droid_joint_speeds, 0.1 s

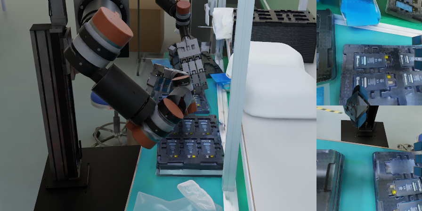R joints 138 -80 2 78 -57 19 -63, 265 -47 87, -33 -19 -92, -54 -76 36, 137, tips -101 -34 149, -160 -196 130, -132 -216 127, -102 -232 126. L joints -155 -65 3 82 32 28 104, 429 186 68, 23 22 -95, 49 -87 -9, 139, tips -104 38 147, -154 200 130, -125 218 128, -91 229 130. Torso joints 510. Base. Camera 135 -1597 872, 8 88 -47, 100 -9 0

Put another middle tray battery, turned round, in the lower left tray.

[-0.05, -0.01, 0.07, -0.09, 0.04, 0.09, -0.13, 0.02, 0.000, 0.000, 0.000, 0.000, 0.000, 0.000, 0.000, 0.000, 0.000, 0.000, 0.000, 0.000, 0.06, -0.01, -0.01, -0.01, 0.02, 0.00, 0.03, 0.02, 0.000, 0.000, 0.000, 0.000, 0.000, 0.000, 0.000, 0.000, 0.000, 0.000, 0.000, 0.000, 0.000, 0.000, 0.000, 0.00]
